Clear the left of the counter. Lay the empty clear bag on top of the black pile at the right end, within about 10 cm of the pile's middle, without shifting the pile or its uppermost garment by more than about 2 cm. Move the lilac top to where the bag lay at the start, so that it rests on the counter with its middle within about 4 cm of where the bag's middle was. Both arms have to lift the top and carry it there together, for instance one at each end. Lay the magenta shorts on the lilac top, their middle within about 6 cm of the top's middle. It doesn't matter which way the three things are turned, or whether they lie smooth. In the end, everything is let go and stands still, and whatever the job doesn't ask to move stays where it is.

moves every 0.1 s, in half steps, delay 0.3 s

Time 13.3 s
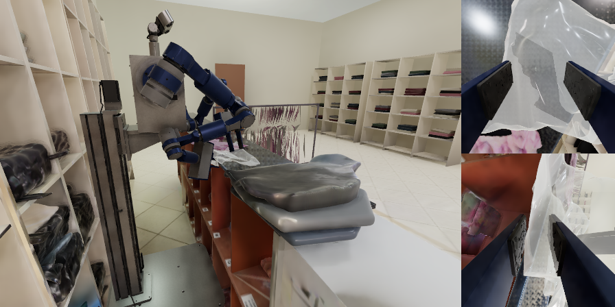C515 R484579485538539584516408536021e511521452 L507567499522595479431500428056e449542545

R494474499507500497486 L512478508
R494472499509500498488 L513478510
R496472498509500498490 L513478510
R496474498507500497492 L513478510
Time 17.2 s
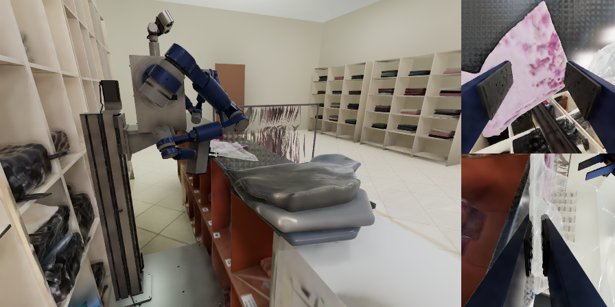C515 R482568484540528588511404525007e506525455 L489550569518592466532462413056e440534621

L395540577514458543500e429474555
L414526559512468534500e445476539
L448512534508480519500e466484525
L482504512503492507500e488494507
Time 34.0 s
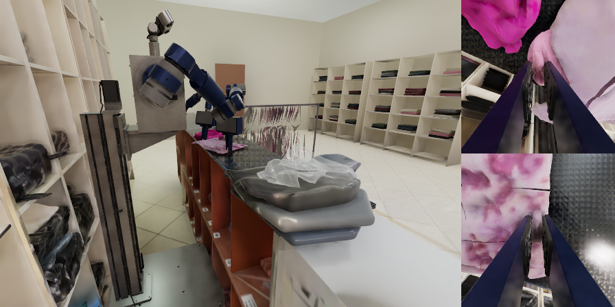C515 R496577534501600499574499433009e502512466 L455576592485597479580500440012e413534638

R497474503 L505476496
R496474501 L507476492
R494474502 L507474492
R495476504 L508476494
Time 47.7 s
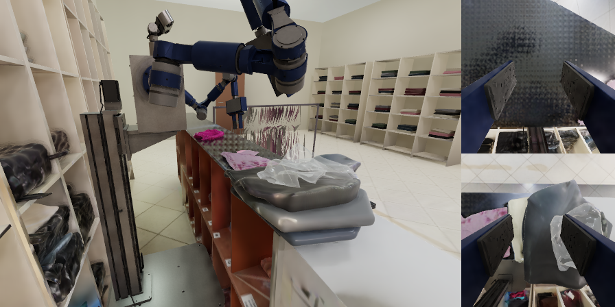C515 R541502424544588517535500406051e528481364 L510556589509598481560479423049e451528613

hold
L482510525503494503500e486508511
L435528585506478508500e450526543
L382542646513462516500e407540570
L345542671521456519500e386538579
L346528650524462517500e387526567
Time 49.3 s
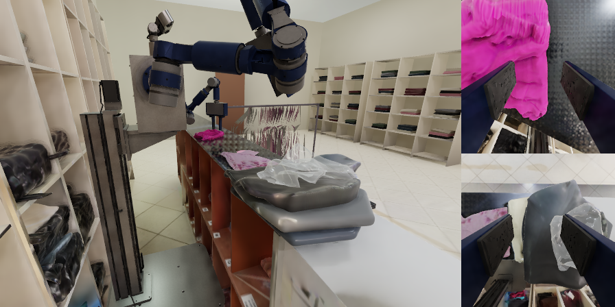C515 R541502424544588517535500406051e528481364 L474565628500600500584500446049e424537631

L501516502500502500500
L501514502e488500507
L500512500e489498506
L500510500
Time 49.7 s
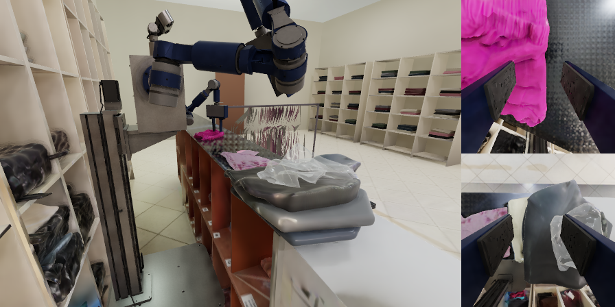C515 R541502424544588517535500406051e528481364 L475568628500600500585500447049e423538631

L501510502
L501510502
L500508500
L500508500
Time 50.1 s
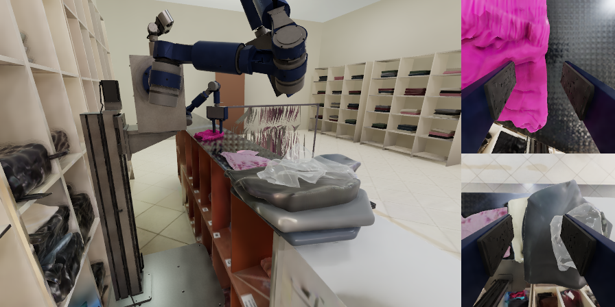C515 R541502424544588517535500406051e528481364 L475571628500600500584500446049e421538631

L500508500
L500508500
L501508502
L501508502500502500500
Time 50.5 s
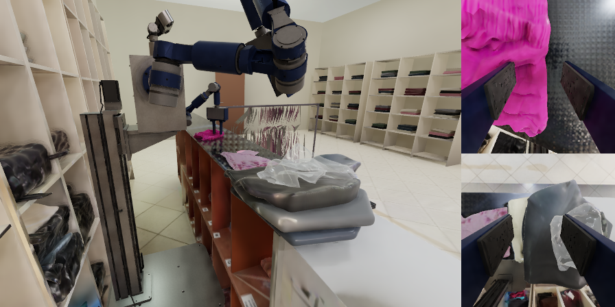C515 R541502424544588517535500406051e528481364 L475573628500600500584500446050e420539631

L500508500
L500508500
L501508502
L501506502
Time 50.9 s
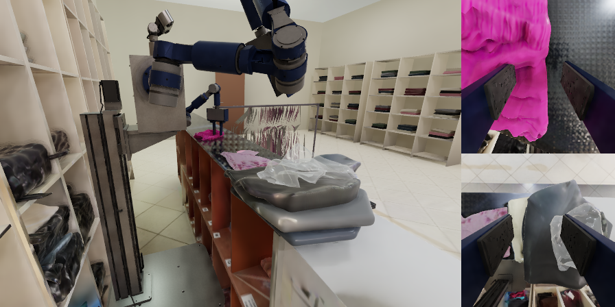C515 R541502424544588517535500406051e528481364 L475574628500600500584500446050e419540631

L500504500500500500460
L500502500500500500460
L502500499500500500473
L500500500500502500486
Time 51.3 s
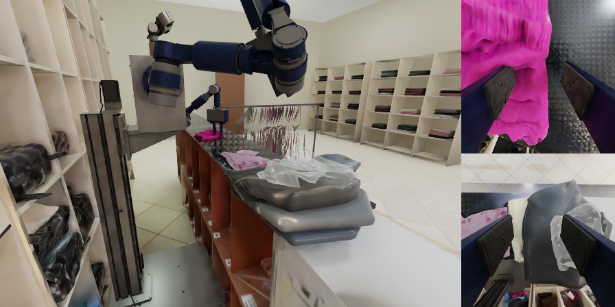C515 R541502424544588517535500406051e528481364 L476576628500600500584500446038e419540631

L500500500500502500492
L500500500500500500492
L500500500500500500492
hold
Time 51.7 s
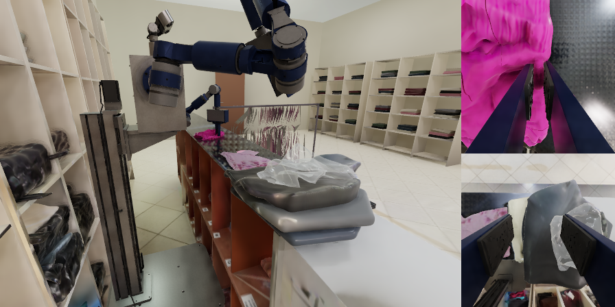C515 R541502424544588517535500406051e528481364 L476576628500600500584499445009e419540631

hold
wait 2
L508464509501498492492e502484512
L521374532506496472492e503444539
L516284549515498452492e499402562
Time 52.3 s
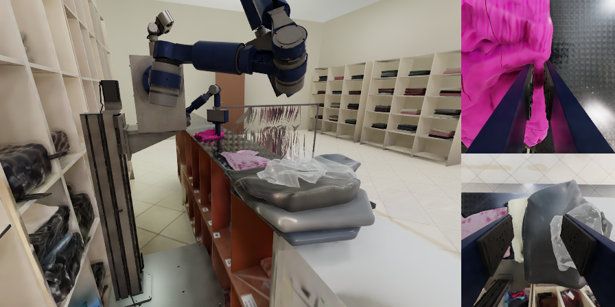C515 R541502424544588517535500406051e528481364 L476576628500600500584499445009e419539632

L493246549522500441492e487382567
L469276535525502449492e475388556
L468356518519500467492e479424535
L485446507508500488492e490470513
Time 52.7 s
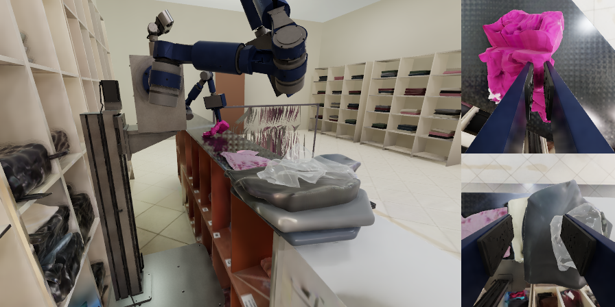C515 R541502424544588517535500406051e528481364 L478544635525597507582483445009e418527639

L497490503
hold
hold
hold
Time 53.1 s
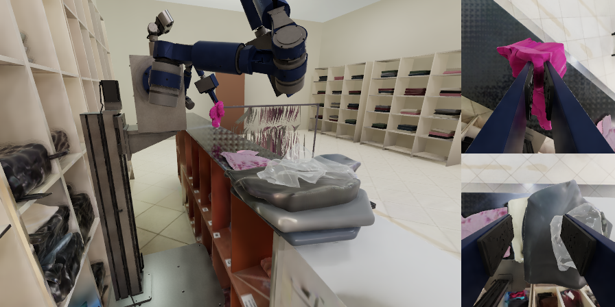C515 R541502424544588517535500406051e528481364 L473519639544588517577472443009e415513646

L508504491497502500492e506504498
L531512468490506500492e524510488
L559520437481514502492e551514477
L585526401475520504492e574518464
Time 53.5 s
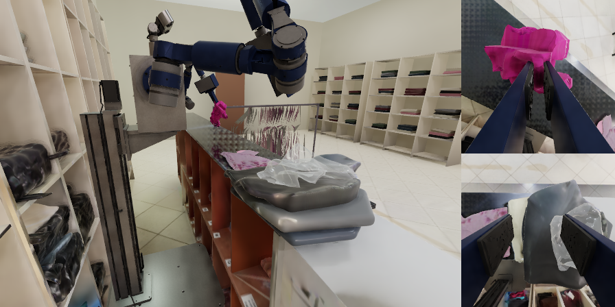C515 R541502424544588517535500406051e528481364 L473519639544588516577472443009e416513646

L600528369472526507492e590516449
L605526334471532508492e604514432
L600520309473534509492e610506417
L590512286478536510492e610494401
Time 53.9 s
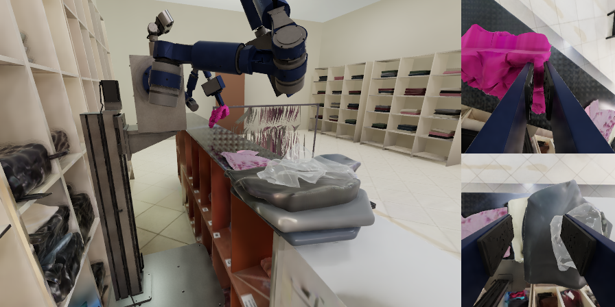C515 R541502424544588517535500406051e528481364 L487525622541591498571466438009e428516639

L573504269483536511492e607482388
L550500265490536510492e597472381
L527494275496536508492e582464378
L508494293501532507492e566460381
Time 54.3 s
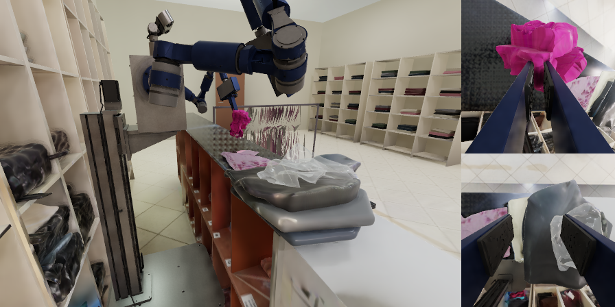C515 R541502424544588517535500406051e528481364 L508529579530591471557459429009e450516621

L494496317503526503492e549462391
L486496352504522499492e531466408
L484496394504516499492e520472430
L491498441504508499492e511482460
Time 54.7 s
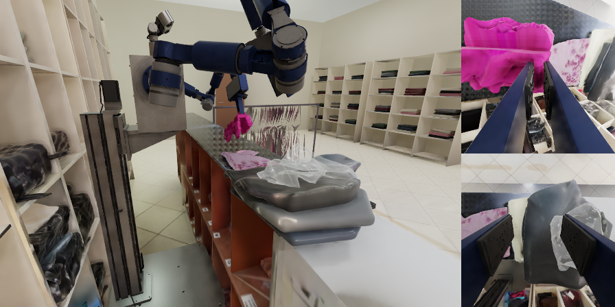C515 R541502424544588517535500406051e528481364 L513528534516592463541460418009e466509597

L495498478e505492483
hold
hold
hold
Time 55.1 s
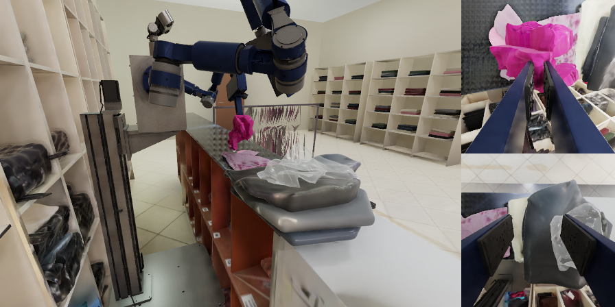C515 R541502424544588517535500406051e528481364 L510528514513593465533462413009e471504584

hold
hold
hold
hold
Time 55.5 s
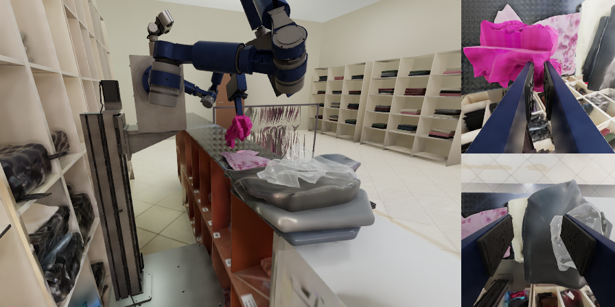C515 R541502424544588517535500406051e528481364 L510528514513593465533463413009e471504583

hold
hold
hold
hold
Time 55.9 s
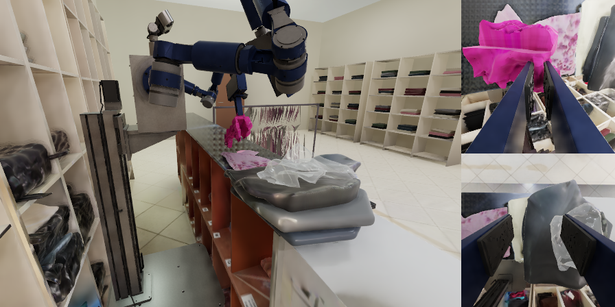C515 R541502424544588517535500406051e528481364 L510528514513593465533463413009e471504583

hold
hold
hold
hold
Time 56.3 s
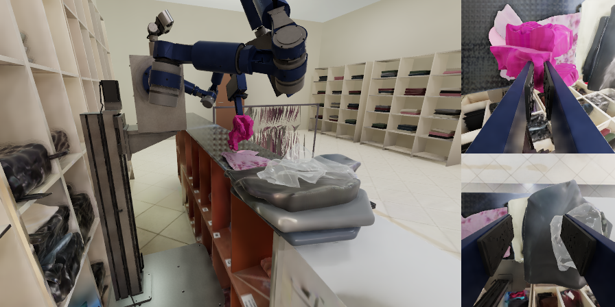C515 R541502424544588517535500406051e528481364 L510528514513593465533463413009e471504583

hold
hold
hold
hold
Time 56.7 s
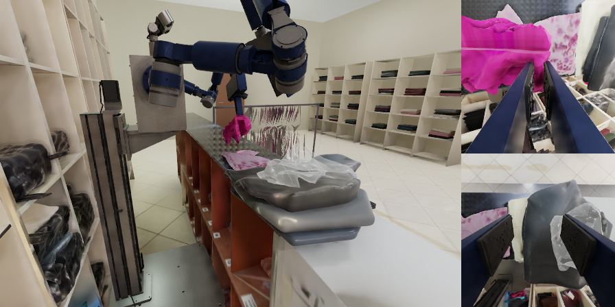C515 R541502424544588517535500406051e528481364 L510528514513593465533463413009e471504583

hold
hold
hold
hold
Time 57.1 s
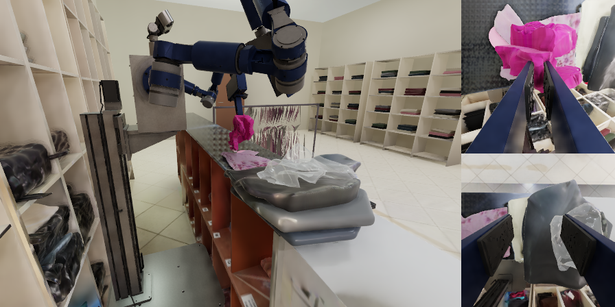C515 R541502424544588517535500406051e528481364 L510528514513593465533463413009e471504583

hold
hold
hold
hold
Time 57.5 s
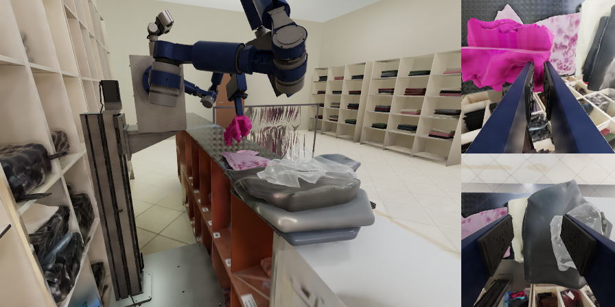C515 R541502424544588517535500406051e528481364 L510528514513593465533463413009e471504583

hold
hold
hold
hold
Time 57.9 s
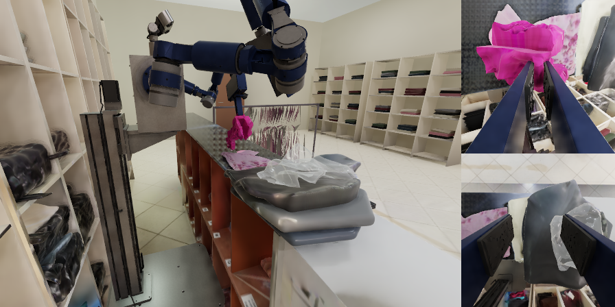C515 R541502424544588517535500406051e528481364 L510528514513593465533463413009e471504583

hold
L502510493497500500492
L506522488
L506524485497502500492
L504524486e496536475
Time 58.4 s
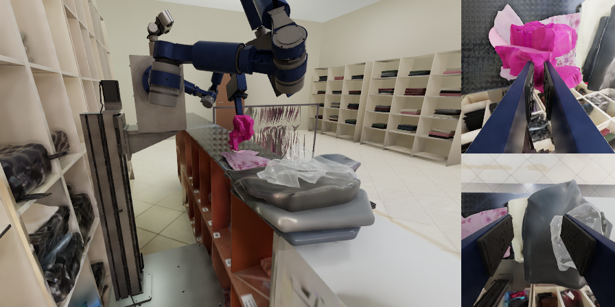C515 R541502424544588517535500406051e528481364 L511528514513593465533462413009e471505583

L504524486497500500492e494540474
L503526485494500499492
L504524486
L504522486
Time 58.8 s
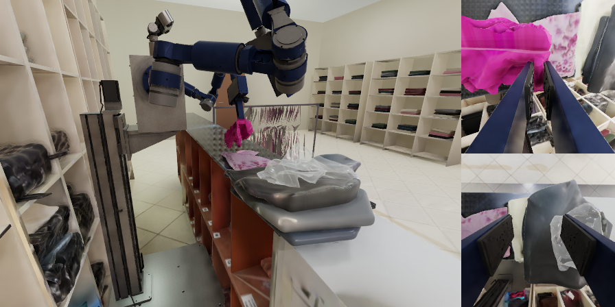C515 R541502424544588517535500406051e528481364 L512533512514592463532461414009e470509581

L506516482497500500492
L508512478e497518477
L510510477496500498492e496518473
L509510472
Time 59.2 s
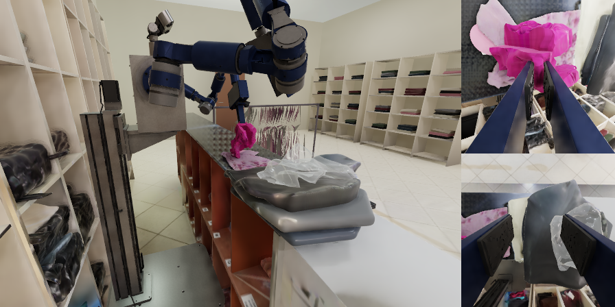C515 R541502424544588517535500406051e528481364 L513537508514591461532458415009e469514579

L507510474497502500492
L508508475
L510510477497500500492
L508510475496500498492
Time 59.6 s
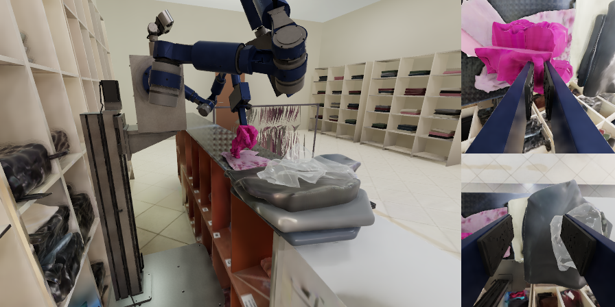C515 R541502424544588517535500406051e528481364 L515540503515590459532456416009e468517575

L504506486
L504508486
L508512478497500500492e495514478
L508512475e494516477
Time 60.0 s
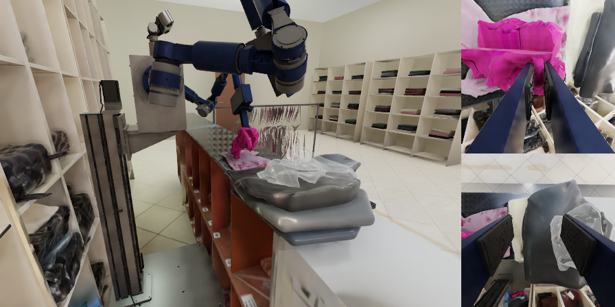C515 R541502424544588517535500406051e528481364 L517541498516589457531454417009e468518572

L507514477497500500492
L508512478496500498492
L508512478
L510514477499500498492
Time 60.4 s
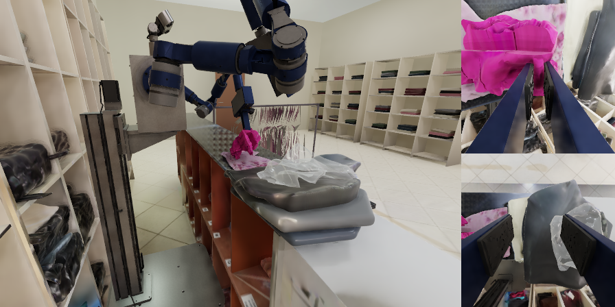C515 R541502424544588517535500406051e528481364 L519544494516588455531452418009e468519569

L508514475496500498492
L504508486e493512482
L504510489e494514479
L505516481
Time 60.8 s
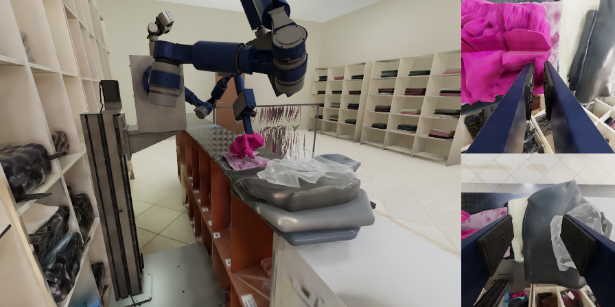C515 R541502424544588517535500406051e528481364 L521546489517587453531450419009e467521566

L507518479496502498492
L508518481
L508520481
L507520479497500500492
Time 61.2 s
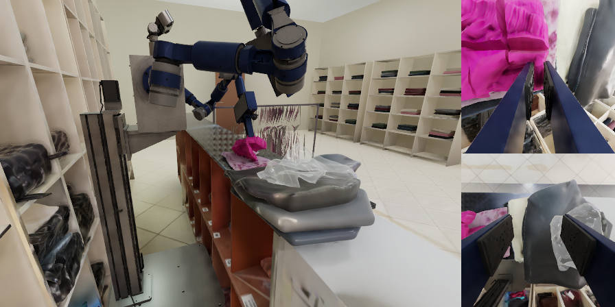C515 R541502424544588517535500406051e528481364 L522549486518586452531449420009e466523563

L507518479e488518479
L508518481496500498492e488518476
L503510487
L502514490
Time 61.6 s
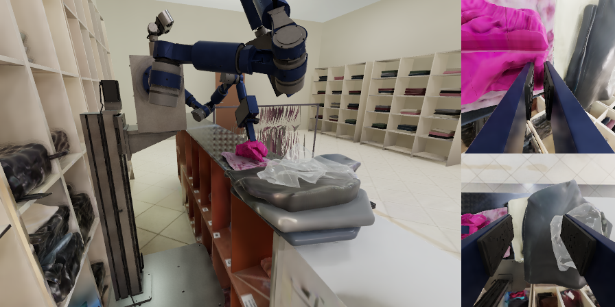C515 R541502424544588517535500406051e528481364 L524553481518585450530447421009e465525561

L504520486
L503522485497500500492
L506522485496500498492e486520486
L506524485e485520481
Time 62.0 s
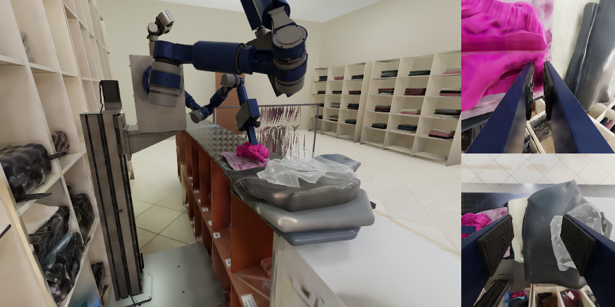C515 R541502424544588517535500406051e528481364 L525557479519584449530445422009e463527558

L505522483497500500492
L505522483496500498492
L504518489
L504520492496500498492
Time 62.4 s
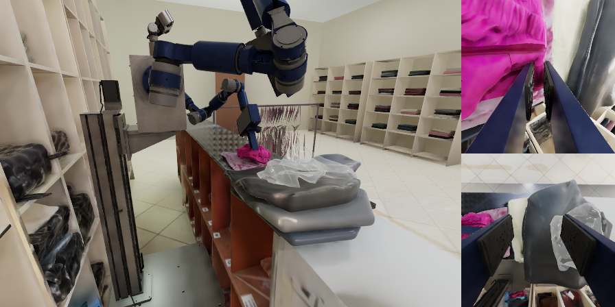C515 R541502424544588517535500406051e528481364 L526562475520583447529444423009e461530555

L502524490493500498492
L501528492e480524488
L502526493496500498492e480522485
L502516493
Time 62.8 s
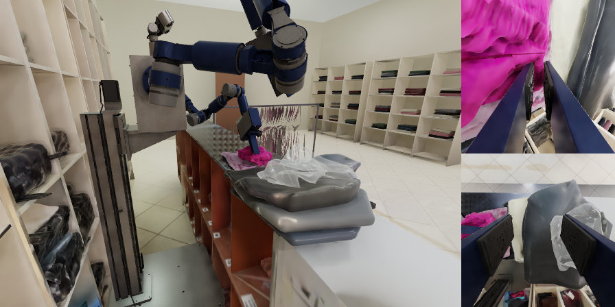C515 R541502424544588517535500406051e528481364 L527566472521580444529441425009e459533554

L499508498498500501518
L498506501500500500518
L498504501501500502508
L499508506
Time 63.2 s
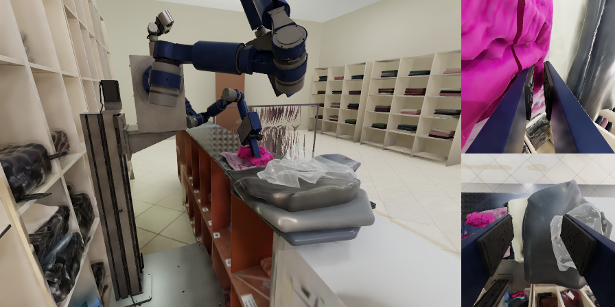C515 R541502424544588517535500406051e528481364 L528568470522577441526437427013e456536553

L499506506
L498506507
L500498503503500500540
L502486499503500500540
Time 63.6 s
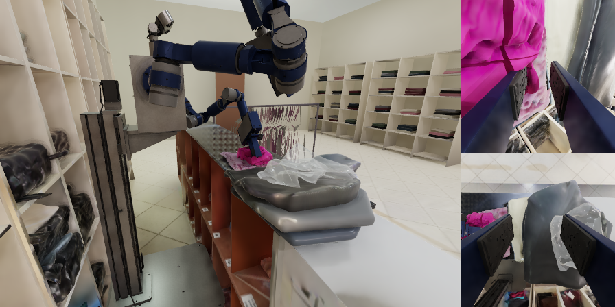C515 R541502424544588517535500406051e528481364 L528567469522577440526436428024e456536553

L502480499501500502518
L500484500
L501480494
L504476492e503484482
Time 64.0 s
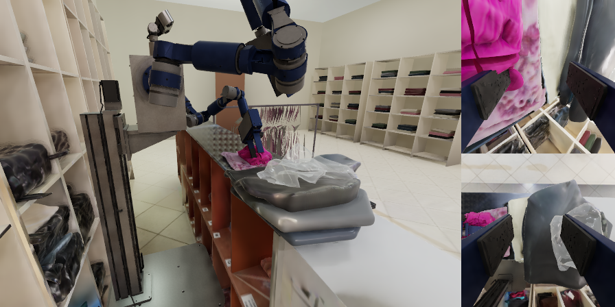C515 R541502424544588517535500406051e528481364 L528565468522577440525436427063e457534552

L502474490e503484482
L502472490
L502484496
L502496499
